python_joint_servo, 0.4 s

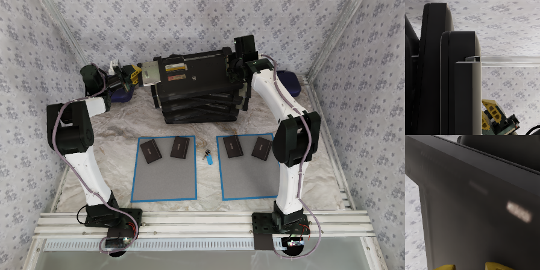R joints 19 118 113 -32 0 90, 553 -109 247, 75 26 -61, -58 -20 -79, 13. L joints 10 120 76 46 65 -92, 533 253 222, 59 -81 -1, 2 0 100, 11. Camera -121 -32 853, 50 2 -87, 3 -100 -1
right.servo_j([0.333, 2.063, 1.980, -0.563, -0.003, 1.576])
right.gripper.move(0.013)
left.servo_j([0.169, 2.099, 1.319, 0.797, 1.140, -1.602])
left.gripper.move(0.011)

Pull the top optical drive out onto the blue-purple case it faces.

right.servo_j([0.333, 2.079, 1.952, -0.605, -0.009, 1.576])
right.gripper.move(0.012)
left.servo_j([0.311, 2.114, 1.342, 0.793, 1.293, -1.611])
left.gripper.move(0.000)
